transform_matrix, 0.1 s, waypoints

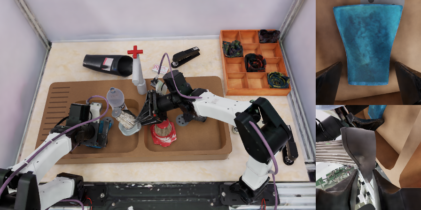R 232 73 151, -4 89 -46, 5 -46 -89, 23. L 216 263 28, 47 -10 -88, -19 -98 0, 83. Camera -167 -31 964, 49 4 -87, 0 -100 -5
right matrix: 0.998 0.046 -0.041 0.232 0.057 -0.457 0.888 0.073 0.022 -0.888 -0.459 0.151; gripper: 0.023
left matrix: 0.863 -0.192 0.467 0.216 -0.167 -0.981 -0.095 0.263 0.476 0.004 -0.879 0.028; gripper: 0.083

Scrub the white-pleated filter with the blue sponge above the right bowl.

right matrix: 0.998 0.046 -0.043 0.232 0.059 -0.458 0.887 0.073 0.021 -0.888 -0.460 0.151; gripper: 0.000
left matrix: 0.892 -0.162 0.421 0.187 -0.128 -0.986 -0.106 0.263 0.433 0.041 -0.901 0.047; gripper: 0.082
